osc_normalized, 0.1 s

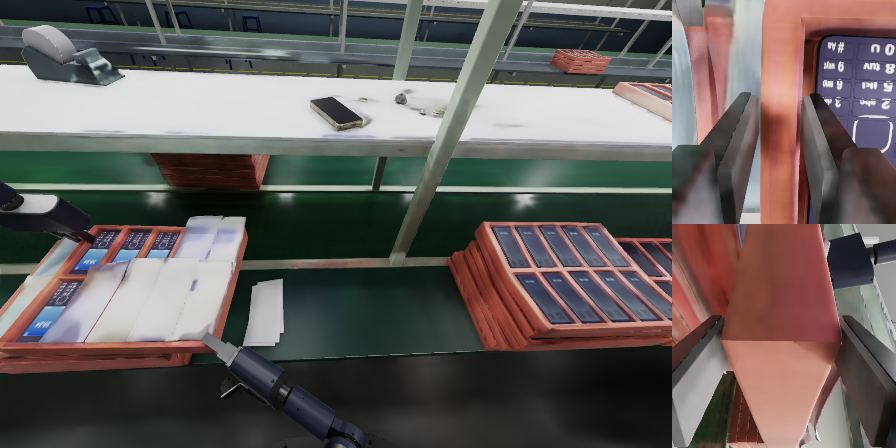R 375 247 201, 53 85 -1, 1 0 100, 45. L 634 624 228, 25 0 -97, -2 -100 -1, 18. Camera 203 37 754, 67 -8 -74, -6 -100 5

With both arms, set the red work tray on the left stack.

[0.001, 0.036, -0.002, 0.000, 0.000, 0.000, 0.24, 0.002, 0.034, 0.000, 0.000, 0.000, 0.000, 0.88]
